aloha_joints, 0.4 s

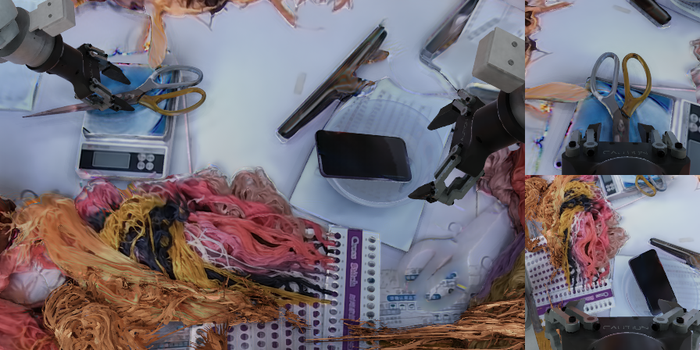R joints 84 58 -127 102 86 -19 -42, 461 -123 258, 7 37 -93, 98 -20 0, 101. L joints 146 50 -70 -45 -72 -5 55, 622 334 51, 18 -47 -87, -94 -34 -1, 53. Camera 116 27 942, 40 6 -91, 14 -99 0
[2.554, 0.876, -1.221, -0.786, -1.261, -0.093, 0.968, 0.53, 1.462, 1.011, -2.210, 1.786, 1.503, -0.326, -0.725, 1.00]

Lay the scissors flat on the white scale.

[2.466, 0.824, -1.202, -0.845, -1.233, -0.071, 1.003, 0.93, 1.462, 1.011, -2.210, 1.786, 1.503, -0.326, -0.725, 1.00]
